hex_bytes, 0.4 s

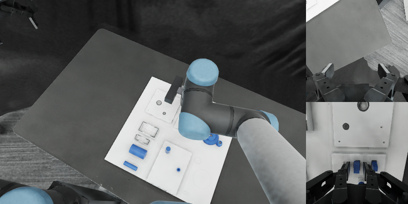R 125 728 296, 0 100 0, 44 0 90, 27. L -344 403 388, 0 100 -1, -83 -1 -56, 85. Camera 766, 0 90 43, 100 0 0

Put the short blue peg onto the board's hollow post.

8057B56BF800800800ADF800800800800800800016
